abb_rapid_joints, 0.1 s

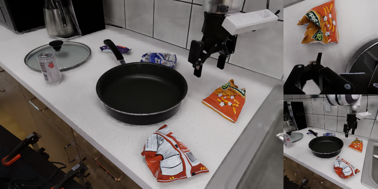R joints -24 25 -3 -102 -1 127 -91, 578 -298 111, -2 -4 -100, -89 45 0, 84. Camera 37 -425 423, 67 44 -60, 55 -83 0
MoveAbsJ [-23.7,25.1,-3.2,-102.4,-0.9,127.2,-91.4], vmax, fine, tool0;
g_MoveTo 84.3;

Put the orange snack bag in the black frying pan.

MoveAbsJ [-27.2,31.0,-2.1,-94.2,1.5,124.9,-98.6], vmax, fine, tool0;
g_MoveTo 83.6;
